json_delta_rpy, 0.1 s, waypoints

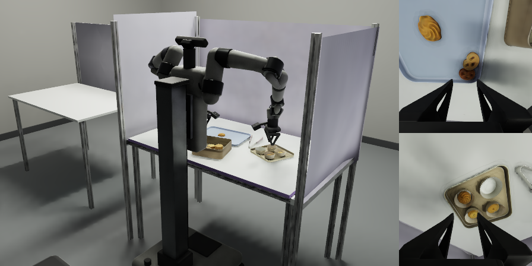R 365 -289 94, 0 0 -100, 73 69 0, 48. L 388 199 67, 0 0 -100, -99 -12 0, 49. Base. Camera -1317 -1143 819, 73 59 -34, 63 -78 0

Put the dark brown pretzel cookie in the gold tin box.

{"right": {"position": {"x": -1.5, "y": -1.1, "z": 1.3}, "rotation": {"roll": 0.0, "pitch": -0.4, "yaw": -0.1}}, "left": {"position": {"x": -1.1, "y": -0.1, "z": -5.1}, "rotation": {"roll": 0.1, "pitch": 0.2, "yaw": 0.2}, "grip": 0.56}}
